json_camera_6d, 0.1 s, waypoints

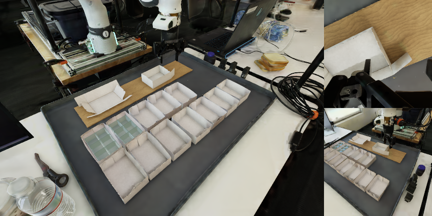R 33 -230 770, 0 69 72, 96 -21 20, 76. Camera 469, 1 -70 -72
{"arm": {"position": [0.033, -0.230, 0.770], "rotation": [-0.294, -0.690, 0.661, 0.956, -0.214, 0.202], "gripper": 0.076}}

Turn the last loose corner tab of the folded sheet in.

{"arm": {"position": [0.040, -0.222, 0.771], "rotation": [-0.277, -0.695, 0.664, 0.961, -0.192, 0.200], "gripper": 0.076}}
